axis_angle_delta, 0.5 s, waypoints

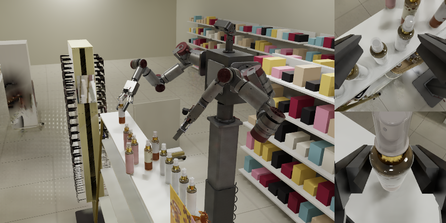R 542 -279 145, 56 42 -71, 60 -80 0, 40. L 432 416 240, 46 -33 -83, -58 -81 0, 59. Camera 942 1675 848, -32 -88 -34, -94 34 0

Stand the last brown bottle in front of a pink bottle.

right position: -0.5 18.2 -2.8; rotation: 0.47 0.82 -0.33 8.7; gripper: 0.0
left position: 0.0 0.0 0.0; gripper: 6.0
